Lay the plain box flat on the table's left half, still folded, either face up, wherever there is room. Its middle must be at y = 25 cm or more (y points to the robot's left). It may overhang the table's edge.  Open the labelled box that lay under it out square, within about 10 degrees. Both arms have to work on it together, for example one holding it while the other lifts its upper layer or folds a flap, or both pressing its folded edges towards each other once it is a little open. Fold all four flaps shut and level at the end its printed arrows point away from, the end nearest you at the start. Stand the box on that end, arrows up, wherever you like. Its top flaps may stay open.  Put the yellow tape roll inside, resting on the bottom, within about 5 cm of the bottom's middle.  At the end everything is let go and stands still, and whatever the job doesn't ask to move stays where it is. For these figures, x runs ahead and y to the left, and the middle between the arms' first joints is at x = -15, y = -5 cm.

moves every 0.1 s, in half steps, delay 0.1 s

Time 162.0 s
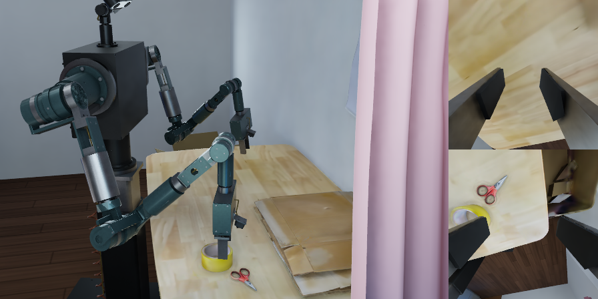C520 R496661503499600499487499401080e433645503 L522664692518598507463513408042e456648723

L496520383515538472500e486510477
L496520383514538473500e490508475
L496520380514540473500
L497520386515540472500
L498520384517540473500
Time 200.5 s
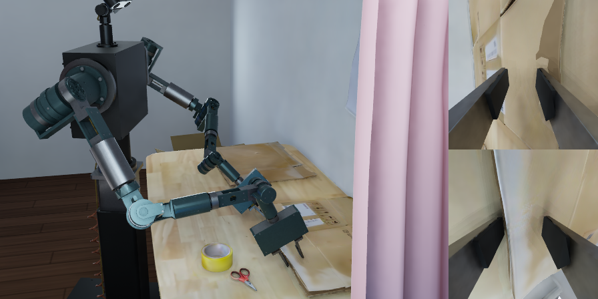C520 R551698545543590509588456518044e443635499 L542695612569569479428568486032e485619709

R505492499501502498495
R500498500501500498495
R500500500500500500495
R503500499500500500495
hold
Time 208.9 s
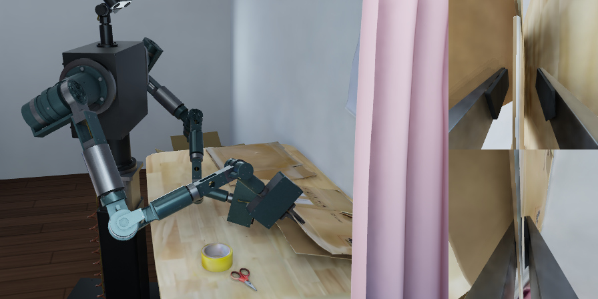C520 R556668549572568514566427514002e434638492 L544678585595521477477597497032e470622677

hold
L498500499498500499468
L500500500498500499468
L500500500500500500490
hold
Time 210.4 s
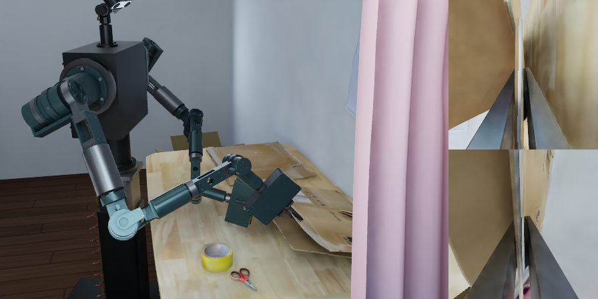C520 R553664549572568512567427513002e435638492 L541678585594521475477597497002e470622678

R476428513501508498499 L466502498500508500499
R473426521501508498499 L466502498500508500499
R474426527501510498499 L466502498500510500499
R474428531503510499499 L467502501502510501499
R474430538503508499499 L468500502502508501499e502514524
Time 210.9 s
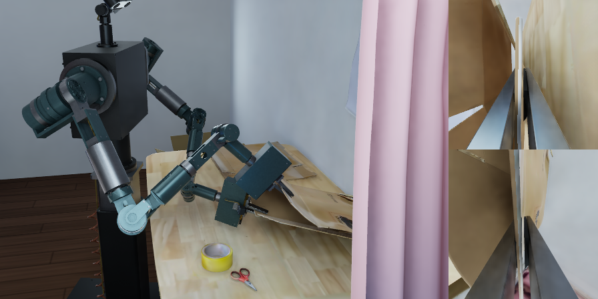C520 R546645554573569506568427508002e440635495 L532679584592521467477597498002e473623682

R478432543501508498499 L469500500500508500499e498516522
R479434550501508498499e547474538 L468504502500508500499
R478438555503508499499e549468542 L468502502501508498499
R479442557501508498499 L471502501502508501499
R481446561501508498499 L474502500502508501499
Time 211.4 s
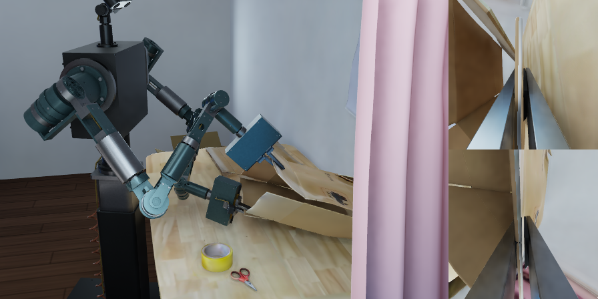C520 R540628565573568500568427502002e451630507 L524678583589521459477597500002e474625687

R483452567503506499499 L476500502501506498499
R485456571503506499499 L475500503501506498499
R488462573503506499499 L476502502502508501499e497512520
R489468575503506499499e531460561 L480502502502506501499e497512520
R488474577500506500499e527458559 L481502505500504500499
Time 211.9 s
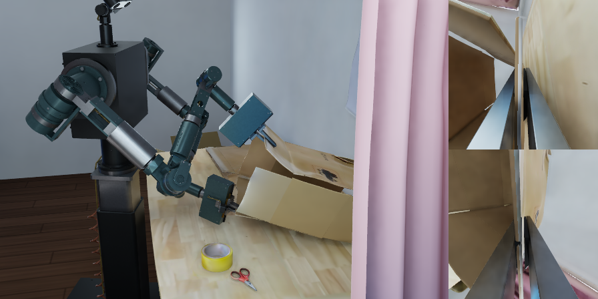C520 R536616584573568495568427497002e460622526 L517679584586521454477597502002e475626691

R493476577501506498499 L480502502501506498499
R495484574503504499499 L485502502
R494490571 L487500502502504501499
R495494553500502500499e511468535 L490500501
R497498540e514470520 L493502503
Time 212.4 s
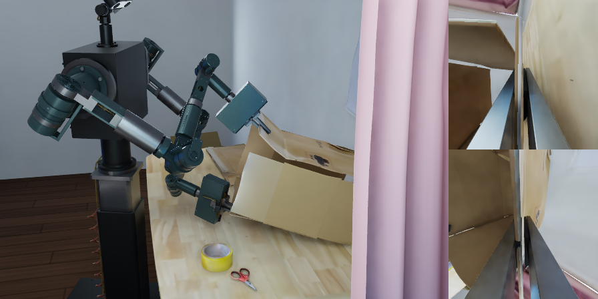C520 R534613601573568493568426495002e464615540 L513679585585521451477597503002e475627694

R499498521 L496502500e495510509
R500498504 Le495508509
hold
hold
hold
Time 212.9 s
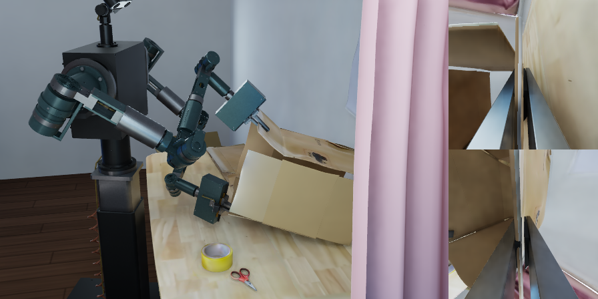C520 R534612605573568493567426495002e466612542 L512679585584521451477597503002e475628694

L500500500501502498527
L500500500501502498527
L501500503500500500511
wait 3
L485496509
L468492518
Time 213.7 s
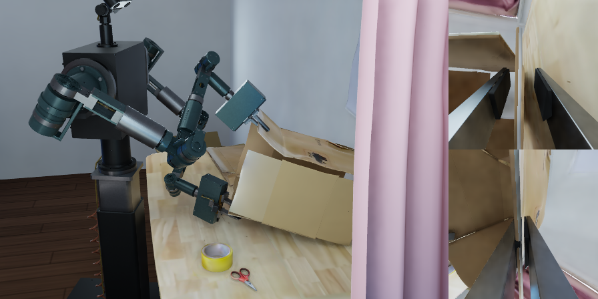C520 R534613605573568492567426494002e466612542 L511678584584521450477597503028e475628695

L452490529
Re512484488 L441488535
R495510501500502493499e508490479 L449486560501506498500
R491516499498502487499 L461484586502510497500
R480532502499500483499 L484486614506512494500
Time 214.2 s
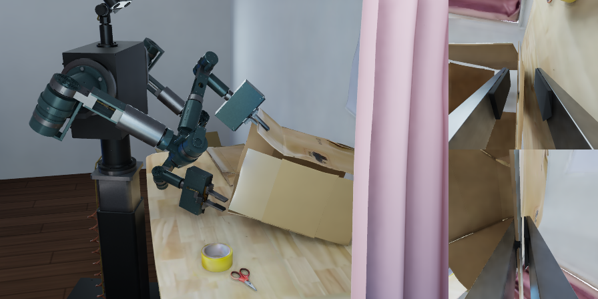C520 R533613606576565492564424494002e466611540 L497675596582520447478598503028e476629705

R477540503499500478499 L501486625507516493500
R475550503497500475499 L510488630507518493500e548438621
R473554502496500472499 L516490634505516491500e541428621
R473558502496498472499e485524467 L519490631504516493500
R472558504496498472499e486520473 L524496630504514498500
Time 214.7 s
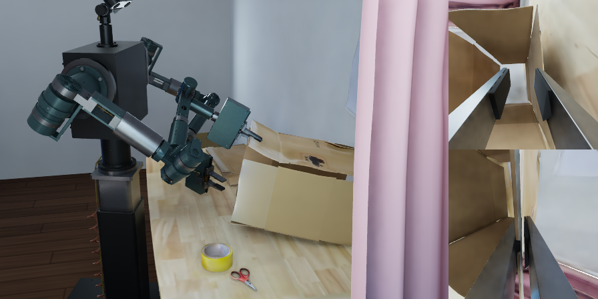C520 R528623606589544491544410495002e462620533 L497671629574517435487599511028e486616736

R475558503496500472499 L527500632503514499500
R476560502497500475499 L530500631501514498500
R478554501497498475499 L552502618501510498500
R481548500497498477499 L567500604503510499500
R486532501499500483499 L595496560
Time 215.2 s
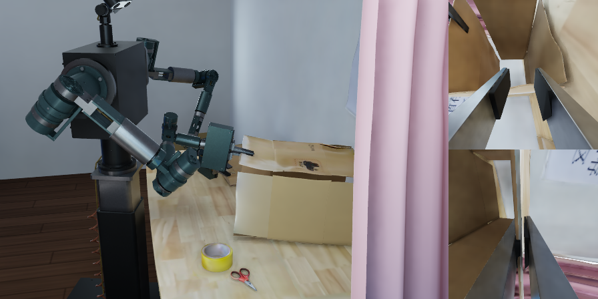C520 R521636607599514490514401499002e457626529 L507671662563518424488598513028e485596764

R488520500501500487499 L615496519
R496512500501500494499 L585494491
R501508498 L553496478
R501504498e490510496 L516498463
R501506498e490512496 L490498452
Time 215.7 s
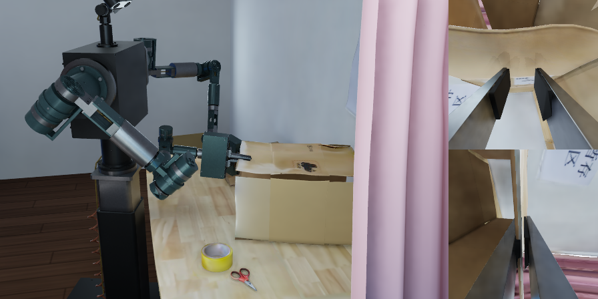C520 R520639607599509490509400500002e455629529 L526670662563517425490598514028e488587764

R499508497 L485498444
L493500439
L504500437
L510500438
L519498441
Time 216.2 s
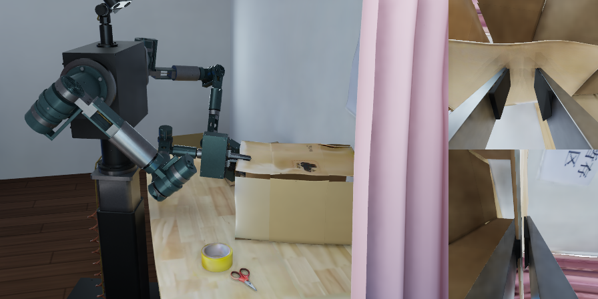C520 R520639607599509490509400500002e454630529 L526670647563518425489598514028e492591754

L527498444
Re489510498 L538498453
Re489512498 L545498457e519492450
L548498468e516488458
L545498476
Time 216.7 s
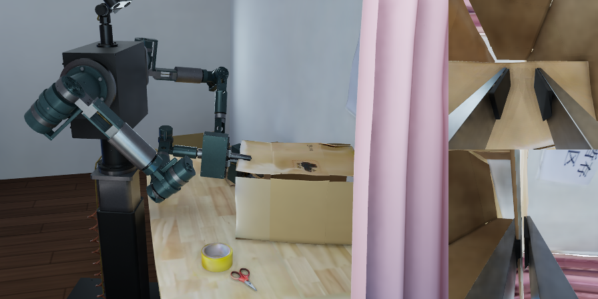C520 R520639607599509490509400499002e453631529 L536671634563518424489598514028e496591742

L537498485
L530498493
L515498498
hold
hold
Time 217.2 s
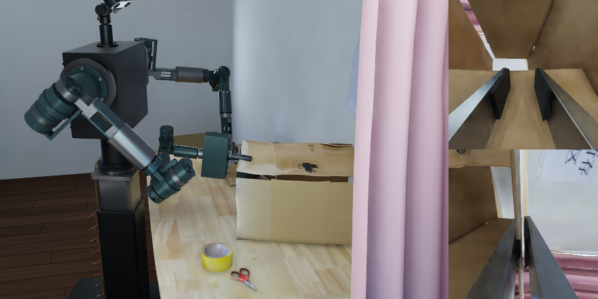C520 R521639606599509489509400499002e452631529 L542671631562518424489598515028e498590738

hold
R500500500500500500524 L483514508506500506472
R500500500500500500524 L468526518512498512472
R480500495498492499509 L455542524522496518494
R460500489499486497500 L446556528528496524500
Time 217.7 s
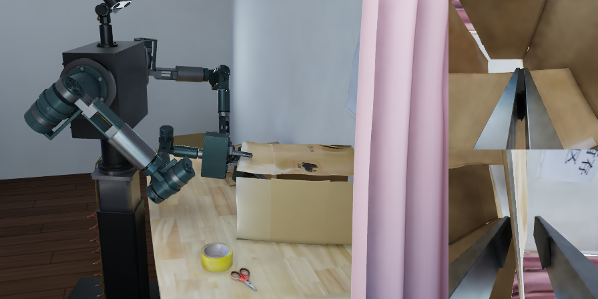C520 R519639607599509491509400498025e452631527 L538675634562527427483596521000e498588739

R440502480498478496500 L457568521527496526500
R424504475499472495500 L467578515528496527500
R444536442498466499500 L479572508526498523500
R468564415498460503500 L485564505522498518500
R482576395496462502500 L493540503511498509500
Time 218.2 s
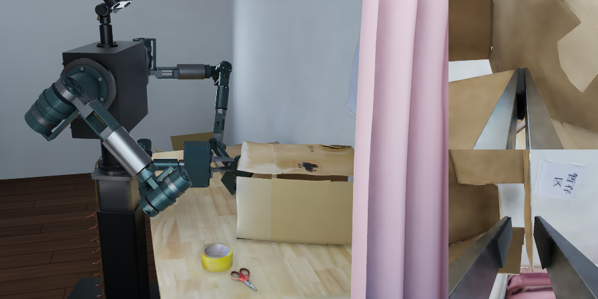C520 R503646596597507522508400500025e450625500 L529696639554560442459580544000e500584734

R486576396496462502500 L497520498
R493578397495462504500 L498514499
R500578392494462506500 L500512500
R546564420491470506500 L500506500
R590550449490480508500
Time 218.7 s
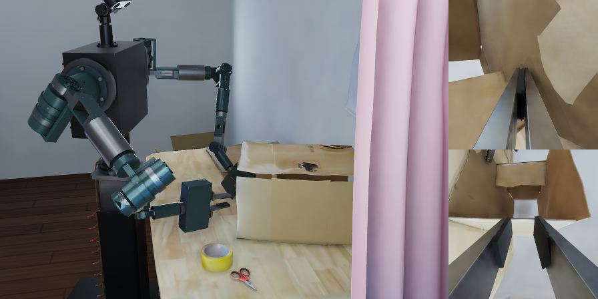C520 R504667572582514555513401507025e445606468 L529699639554561442459579545000e500585731

R579528485494488506500
R554514507496494502500
R523504535
R500500549
R501498559
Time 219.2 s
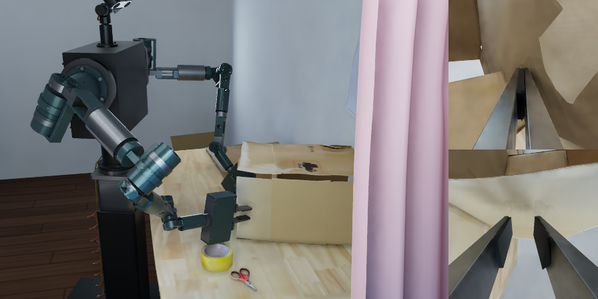C520 R517671574578518559515402510025e449600468 L529699639554561442459579545000e500585731

R506500562
R516498562
R525498560
R536498552
R544498548
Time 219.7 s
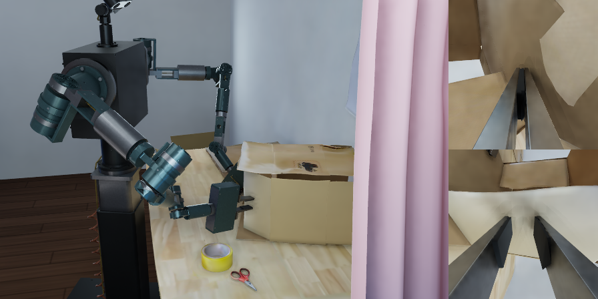C520 R522670591578517560514402510025e456605480 L529699639554561442459579545000e500585731

R550498537
R553498532
R555498522
R553496513
R542498504
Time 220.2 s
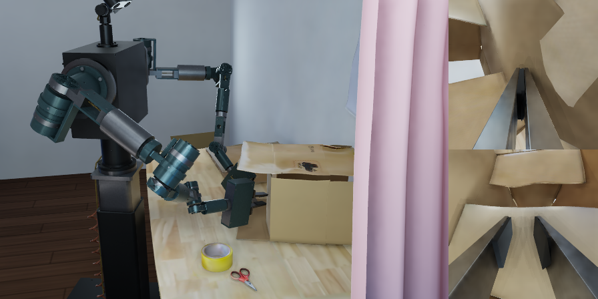C520 R534671598578518560515402510025e460606488 L529699639554561442459579545000e500585731

R532498501
R517500499
R505498499
hold
hold
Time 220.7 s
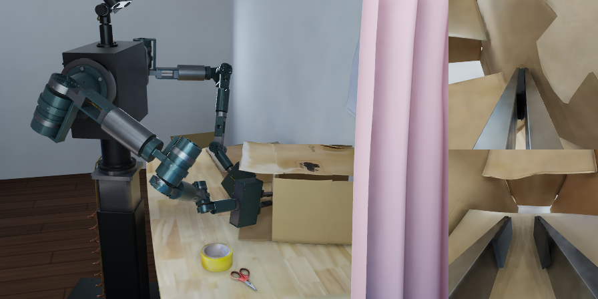C520 R539671598578518560514402510025e462607491 L529699639554561442459579545000e500585731

R473492514499508502475
R443482528499518502475
R412470547499524502496
R393466556498530503500
R389454566499528509500
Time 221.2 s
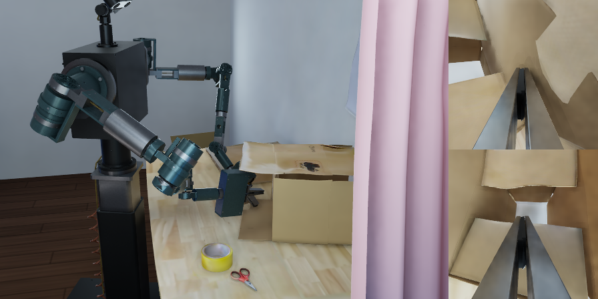C520 R527665603587518545516402509000e462609496 L529699639554561442459579545000e500585731

R398442567498528511500
R436410559496520514500e506522579
R467388555496510521500e521486565
R500380542496506521500
R522386532494506522500
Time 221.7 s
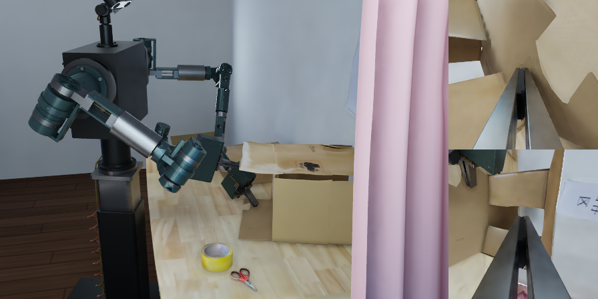C520 R509642619589537526535407510000e465614515 L529699639554561442459579545000e500585731

R552430518497500517500
R581478502497492512500
R571510487495496509500
R547520489498498503500
R518532494
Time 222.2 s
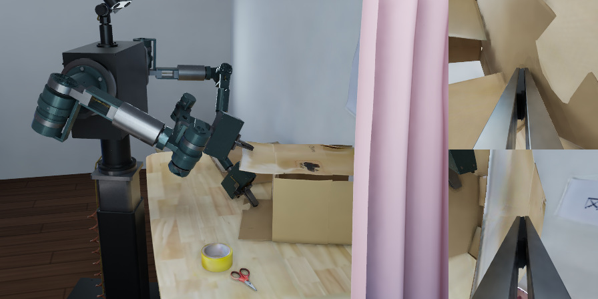C520 R523634621584546527544411513000e469606516 L529699639554561442459579545000e500585731

R498542496
R493548500501500498500
R498552499501500494500
R505554499501500494500
R511552497500500496500
